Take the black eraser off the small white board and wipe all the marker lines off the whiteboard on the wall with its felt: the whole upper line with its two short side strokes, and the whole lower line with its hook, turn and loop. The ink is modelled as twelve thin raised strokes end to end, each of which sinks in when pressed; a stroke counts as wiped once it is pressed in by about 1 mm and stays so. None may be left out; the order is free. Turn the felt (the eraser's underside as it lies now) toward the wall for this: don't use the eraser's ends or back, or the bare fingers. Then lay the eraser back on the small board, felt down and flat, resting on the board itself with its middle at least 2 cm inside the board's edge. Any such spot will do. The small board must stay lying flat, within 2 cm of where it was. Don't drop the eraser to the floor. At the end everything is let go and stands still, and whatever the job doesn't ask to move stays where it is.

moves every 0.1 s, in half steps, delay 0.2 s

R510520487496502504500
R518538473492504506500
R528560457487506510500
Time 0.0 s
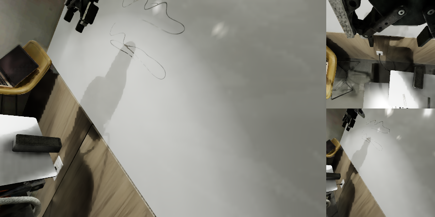C514 R415524406496600499418497557088e382452292

R536572449485508513500
R539576443483508514500
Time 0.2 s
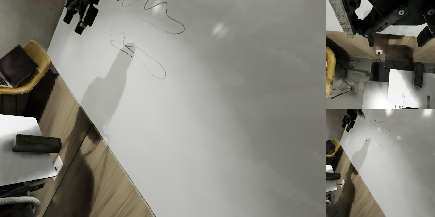C514 R416527405495600497418497557088e383452292

R529556459489506511500
R526556459489506511500
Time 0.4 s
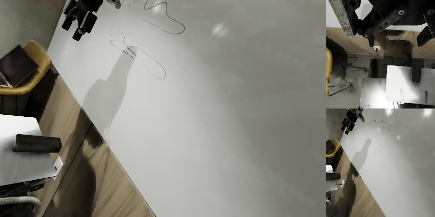C514 R419532401492599493420498559088e384452293

R525556457487506513500
R528566451486506514500
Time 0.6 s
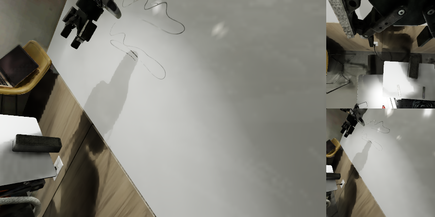C514 R421537398489599490421498561088e385452294

R522552460489504511500
R522556460490506513500
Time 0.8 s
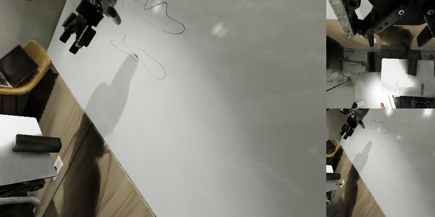C514 R423542395487598487422498562088e386452295

R523558459487506513500
R528568454486506514500
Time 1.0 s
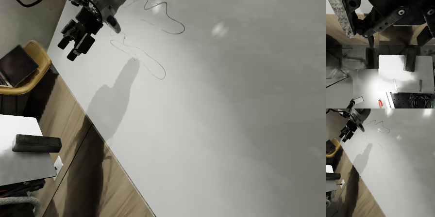C514 R425546391484597483423498564088e387452296

R523554464490506513500
R526558464489506511500
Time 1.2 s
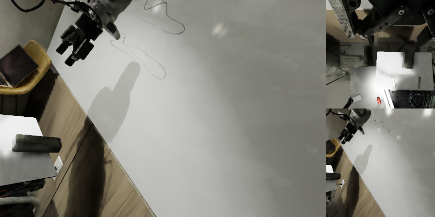C514 R427550389482596480424499565088e389452298

R528562463489506511500
R530570457487506513500
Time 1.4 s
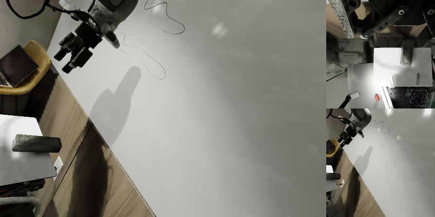C514 R429555385478595477425499566088e391452300

R526556467490504510500
R529562467490506510500
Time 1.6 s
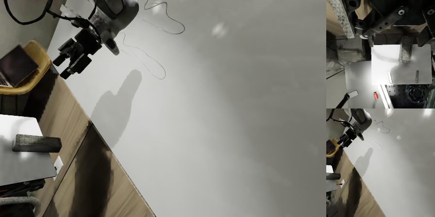C514 R430560383475593474426499568088e393452302

R529566467489506509500
R533576463487506510500
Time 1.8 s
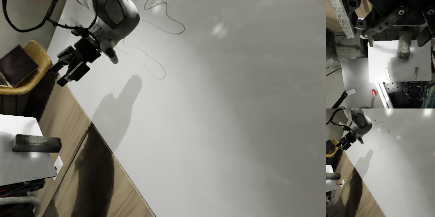C514 R431563380472592472427499568088e394453304

R529560470490504507500
R531566468490504507500
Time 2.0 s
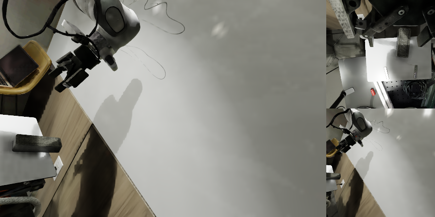C514 R433569377468590470429499570088e398454307

R532570467487504507500
R536580463486504509500
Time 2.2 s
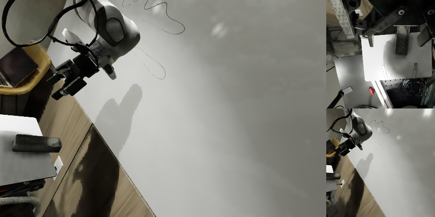C514 R434574375465588468430499572088e400454310

R531564471489504506500
R531568474487504507500
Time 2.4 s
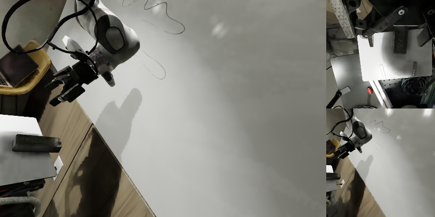C514 R436579373463586465431499573088e403456313

R528566480489504506500
R529564484489502506500
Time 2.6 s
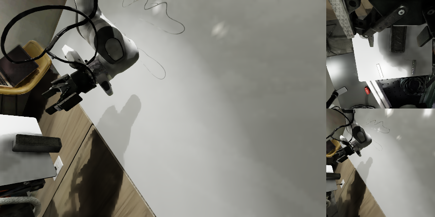C514 R437584370460584463433500574088e407457316

R529560487490502507500
R527546490493502504500
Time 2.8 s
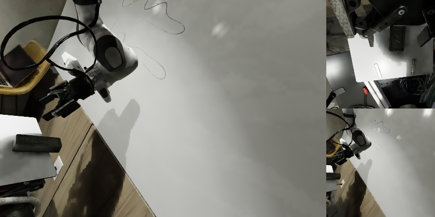C514 R438589368458582461434501575088e410459319

R525538494
R523532497
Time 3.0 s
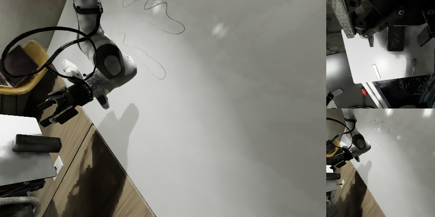C514 R438593367456580460434502576088e413461321

R521526498
R518522498
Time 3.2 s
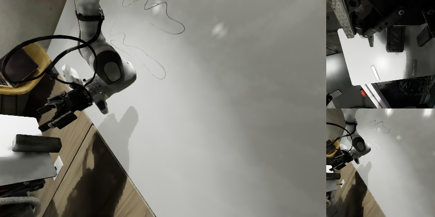C514 R439596366454579459435502576088e415462323

R518522498
R517520497
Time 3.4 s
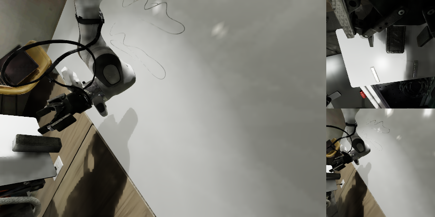C514 R439598366454579459435502576088e416463324

R518522495
R518520495
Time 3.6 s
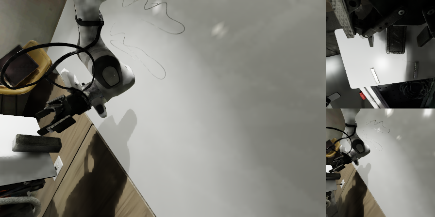C514 R440600366454579459435502576088e416464325

R518514495
R517508497
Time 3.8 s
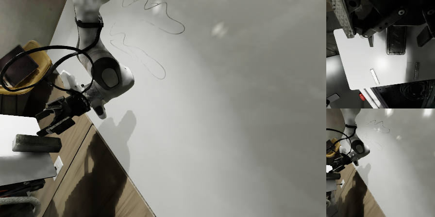C514 R440601366454579459435502576088e417464326

R517504497
R516500498
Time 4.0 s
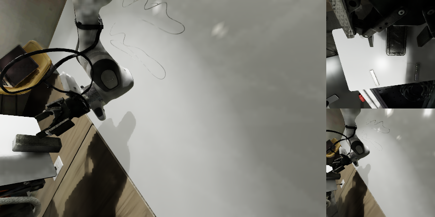C514 R440602366454579459435502576088e418465326

R513500498
R510500498
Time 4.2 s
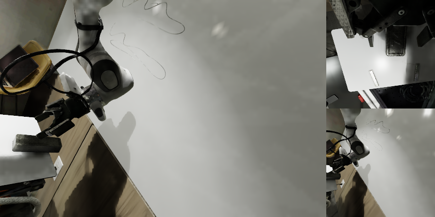C514 R440603366455579459435502576088e418465326

R504502499
hold
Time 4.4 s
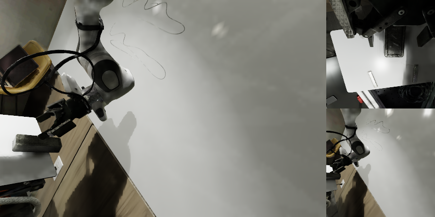C514 R442602366455579459435502576088e418465326

hold
hold
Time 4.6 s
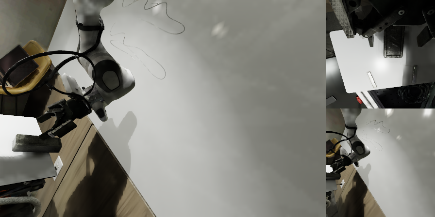C514 R442603366455579459435502576088e418465326

hold
hold
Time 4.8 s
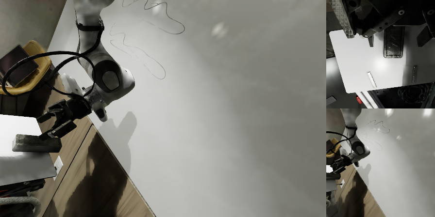C514 R442603366455579459435502576088e418465326

hold
R510506510
R521514518
R526530519
R523540517
R517544511
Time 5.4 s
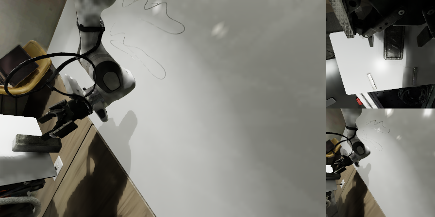C514 R443603367456580459434502575088e419466327

R511534505
R506528503
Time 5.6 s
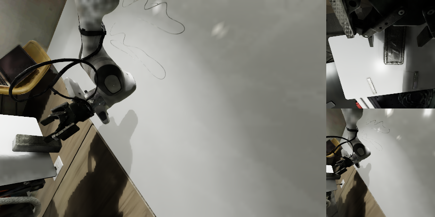C514 R445606368456580459434502575088e421468329

R504522501
R503518500
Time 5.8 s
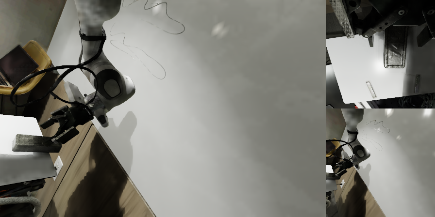C514 R445609368455580459434502575088e422469331

R503518500
R503518500
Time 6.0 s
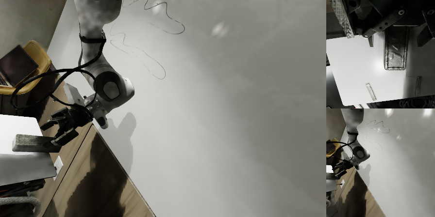C514 R446611369455579459434502575088e423470331

R503518500
R503518500
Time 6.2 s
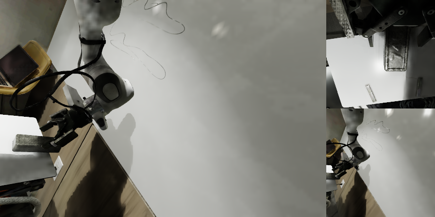C514 R446612369455579459434502575088e424471332

R503512500
R501506499
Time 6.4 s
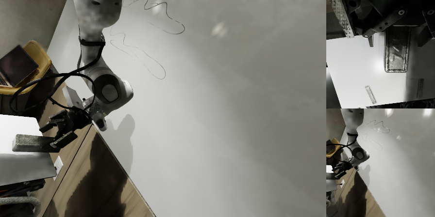C514 R446613369455579459434502575088e424472333

hold
hold
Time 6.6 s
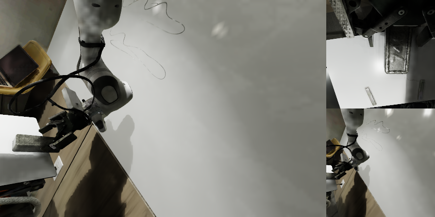C514 R446614369455579459434502575088e425472333

hold
R501500499499500501460
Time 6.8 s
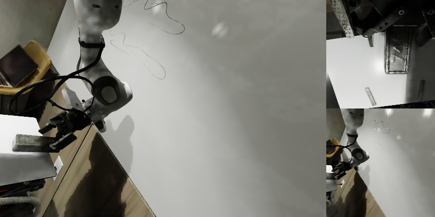C514 R446615369455579459434502575088e425472333

R501500499499500501460
R501500499499500501460
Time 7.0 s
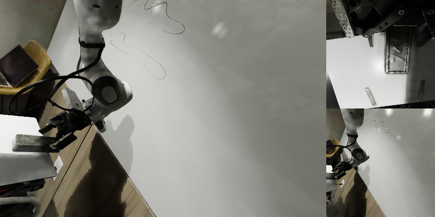C514 R446615369455579459434502575086e425472333

R501500499499500501460
R499498499499500501460
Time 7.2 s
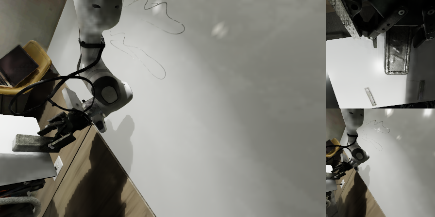C514 R446615369455579459434502575070e425472333

R499498499499500501460
R499498499499500501460
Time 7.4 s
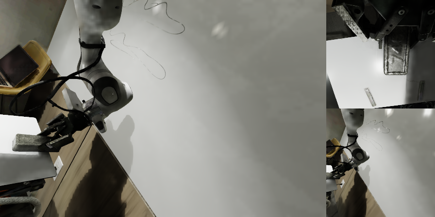C514 R446615369455579459434502575052e425473333

R499498499499500501460
R499498499499500501460
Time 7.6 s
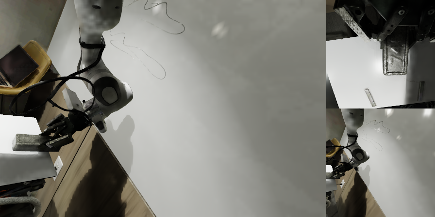C514 R446615369455579459434502575049e425473333

hold
hold
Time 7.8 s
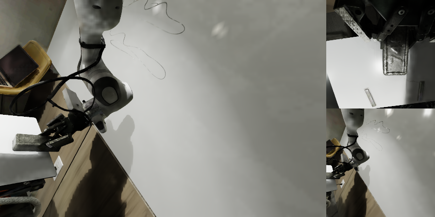C514 R446615369455579459434502575049e425473333

hold
hold
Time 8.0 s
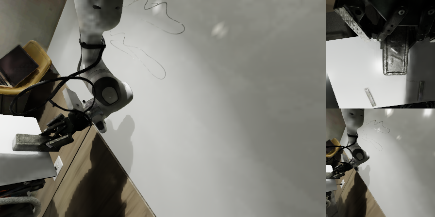C514 R446615369455579458434502575049e425473333

R500474500
R501448501
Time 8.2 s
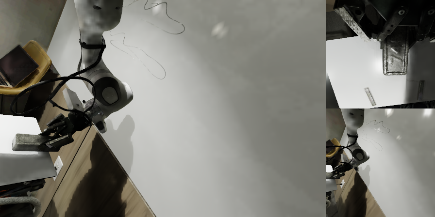C514 R446615369455579458434502575049e425473333

R509404508511500489490
R514368514524498476490
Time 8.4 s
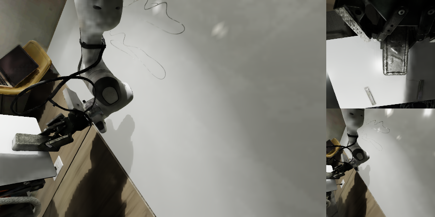C514 R446614369454578458434502575049e425473333

R519340515532498467490
R516326510538496461490
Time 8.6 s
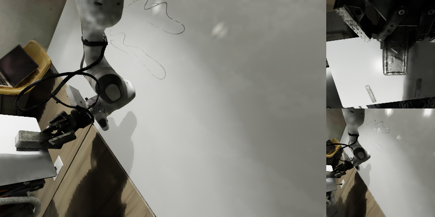C514 R447610370456580459434502575049e423470331

R513328510542496460490
R514338511543494458490
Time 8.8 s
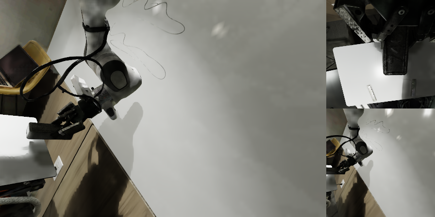C514 R451598373461585464434502575049e417464325

R516348515543494458490
R519354518543494458490
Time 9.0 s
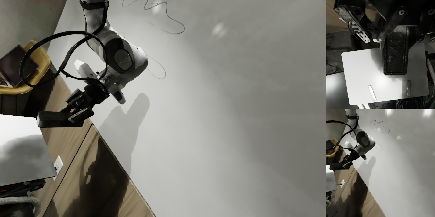C514 R453585375469591472434501575049e409458316

R522358521543494458490
R523358525542494457490
